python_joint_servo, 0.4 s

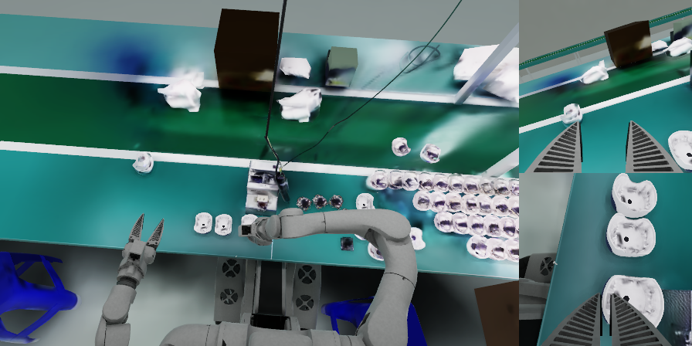R joints -5 -28 -93 -124 65 -71 0, 384 97 62, 17 32 -93, 97 11 21, 11. L joints 154 15 -50 -145 -30 14 -17, 368 453 202, 94 0 -35, -10 -96 -27, 62. Camera 35 57 1306, 45 2 -89, 7 -100 2
right.servo_j([-0.085, -0.481, -1.628, -2.156, 1.143, -1.235, 0.001])
right.gripper.move(0.011)
left.servo_j([2.696, 0.269, -0.881, -2.531, -0.526, 0.243, -0.298])
left.gripper.move(0.062)

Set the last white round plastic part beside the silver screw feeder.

right.servo_j([-0.066, -0.383, -1.727, -2.034, 1.154, -1.136, -0.028])
right.gripper.move(0.000)
left.gripper.move(0.063)
